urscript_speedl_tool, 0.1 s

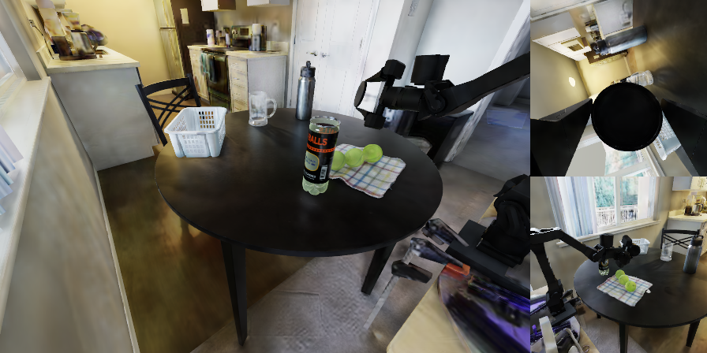R 317 175 730, -44 14 88, -21 94 -26, 78. Camera 410, 0 56 83, 100 0 0

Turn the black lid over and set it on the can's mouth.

speedl(in_tool([-0.184, 0.022, -0.075, 0.09, -0.48, 1.32]), a=5)
rq_move(42)
